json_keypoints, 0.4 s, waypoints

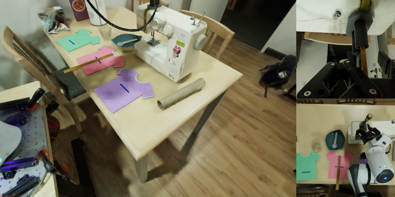R 757 237 364, 73 23 -65, -30 95 0, 46. Camera 351 -428 552, 32 53 -78, 86 -50 1
{"arm": {"points": [670.2, 210.1, 442.1, 767.3, 205.8, 364.3, 747.4, 269.1, 364.2]}}

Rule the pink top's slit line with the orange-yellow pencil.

{"arm": {"points": [668.1, 209.7, 444.3, 765.5, 205.5, 366.9, 745.6, 268.6, 366.7]}}
